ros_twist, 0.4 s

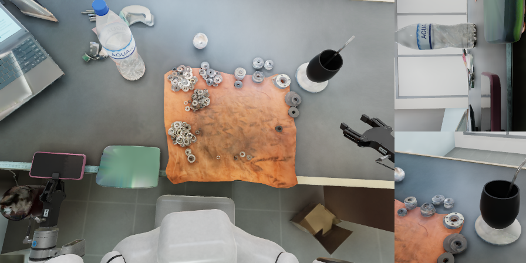R 332 -419 124, 75 32 -57, 37 -93 -2, 62. L 187 412 25, 100 -3 0, 0 0 -100, 10. Camera 168 17 697, 23 -2 -97, 1 -100 2

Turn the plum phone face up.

right_twist: {linear: {x: 0.000, y: 0.000, z: 0.000}, angular: {x: 0.00, y: 0.00, z: 0.00}}
right_gripper: {position: 0.062}
left_twist: {linear: {x: -0.007, y: 0.002, z: -0.029}, angular: {x: 0.00, y: 0.00, z: 0.00}}
left_gripper: {position: 0.000}
